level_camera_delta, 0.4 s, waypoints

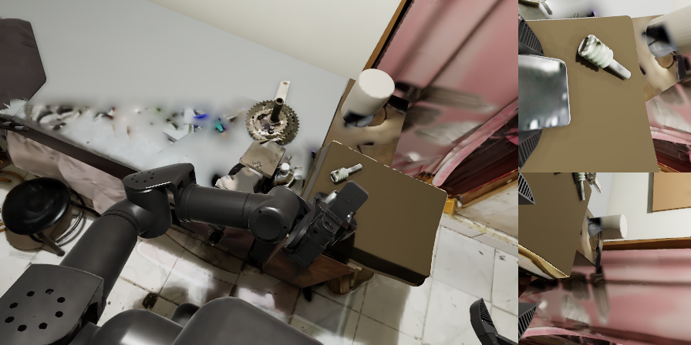R 531 614 28, -1 28 96, 100 1 0, 94. L 267 742 237, 48 71 51, 73 0 -68, 76. Camera 826, 8 91 41, 100 -9 0

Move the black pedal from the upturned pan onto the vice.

L496446504502500500459
